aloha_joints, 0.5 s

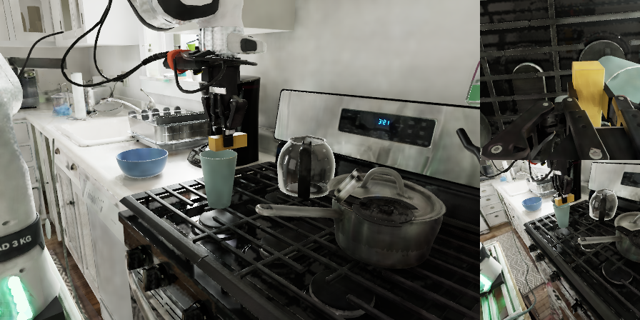R joints -16 -22 12 -149 4 128 -3, 406 -32 214, 0 -2 -100, 6 100 -2, 28. Camera -10 -605 379, 60 75 -28, 78 -63 0
[-0.285, -0.381, 0.212, -2.595, 0.072, 2.238, -0.061, 0.31]

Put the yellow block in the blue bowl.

[-0.201, -0.367, 0.311, -2.565, 0.133, 2.226, 0.071, 0.00]
